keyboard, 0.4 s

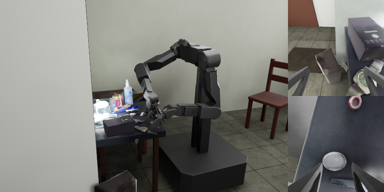R 59 814 1708, -1 100 0, -80 -1 -60, 53. L 34 735 1510, -86 39 -32, -34 2 94, 99. Camera 832, 0 34 94, 100 0 0

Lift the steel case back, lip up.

R> f4 L> x1
